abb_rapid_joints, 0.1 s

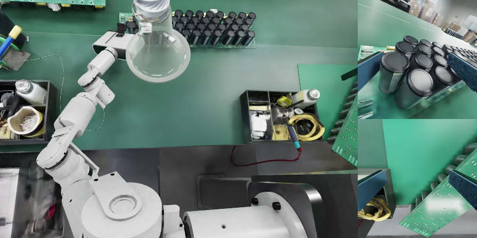R joints -49 57 78 -101 45 131 22, 414 -420 164, 2 -1 -100, -2 -100 1, 94. L joints 54 62 -31 -46 -7 -21 -66, 659 384 70, 83 -48 -27, -36 -84 40, 94. Camera 94 369 809, 25 -16 -96, -5 -99 15
T_ROB_R: MoveAbsJ [-48.7,57.3,77.7,-100.7,45.2,131.0,22.2], vmax, fine, tool0;
T_ROB_R: g_MoveTo 94.0;
T_ROB_L: MoveAbsJ [54.3,62.0,-31.4,-45.7,-7.3,-21.0,-65.6], vmax, fine, tool0;
T_ROB_L: g_MoveTo 94.0;

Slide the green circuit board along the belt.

T_ROB_R: MoveAbsJ [-49.0,57.5,77.7,-101.2,45.2,131.1,22.7], vmax, fine, tool0;
T_ROB_L: MoveAbsJ [54.4,62.2,-31.5,-45.7,-7.1,-20.9,-65.7], vmax, fine, tool0;
